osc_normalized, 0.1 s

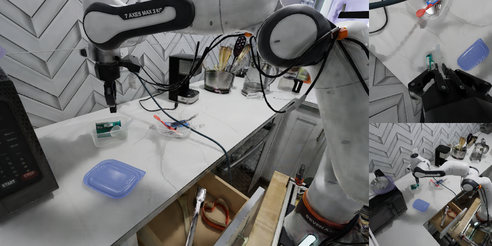R 697 186 142, 1 1 -100, -80 60 0, 20. Camera 155 508 446, 49 -70 -52, -80 -60 5

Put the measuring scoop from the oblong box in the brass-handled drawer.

[-0.034, -0.045, -0.031, -0.026, -0.039, 0.085, 0.39]
